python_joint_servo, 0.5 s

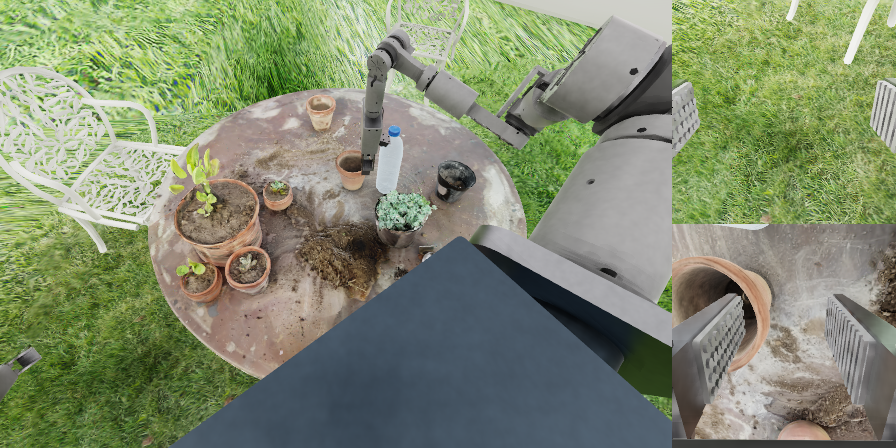R joints -76 57 94 -98 44 102 146, 525 -502 170, 12 -11 -99, -79 59 -17, 42. L joints 74 105 -97 -70 12 35 -20, 602 454 42, 73 2 -68, 2 -100 -1, 81. Torso joints 194. Base. Head -36 54. Camera 47 -36 817, 45 -35 -82, -59 -81 1
right.servo_j([-1.332, 0.999, 1.632, -1.704, 0.764, 1.772, 2.545])
right.gripper.move(0.042)
left.servo_j([1.291, 1.825, -1.688, -1.214, 0.216, 0.617, -0.344])
left.gripper.move(0.081)
torso.move(0.194)
base.move(0.000, 0.000, 0.000)
head.move(-0.622, 0.950)

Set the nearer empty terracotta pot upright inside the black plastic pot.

right.servo_j([-1.304, 1.050, 1.639, -1.660, 0.697, 1.771, 2.529])
right.gripper.move(0.044)
base.move(0.000, 0.000, 0.001)
head.move(-0.619, 0.948)
